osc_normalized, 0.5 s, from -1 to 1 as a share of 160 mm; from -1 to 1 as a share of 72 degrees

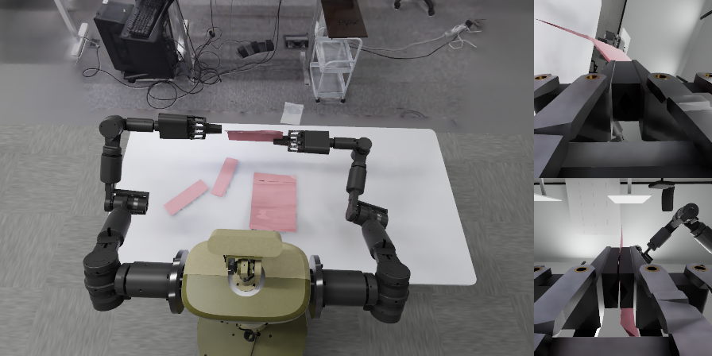R 558 -75 357, 1 100 0, -100 1 -2, 1. L 535 143 447, 12 -98 -18, 27 -15 95, 0. Camera -142 -41 1379, 46 0 -89, 4 -100 2

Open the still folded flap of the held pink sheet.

[0.000, 0.000, 0.000, 0.000, 0.000, 0.000, 1.00, -0.061, -0.053, 0.121, 0.093, 0.089, 0.083, 1.00]
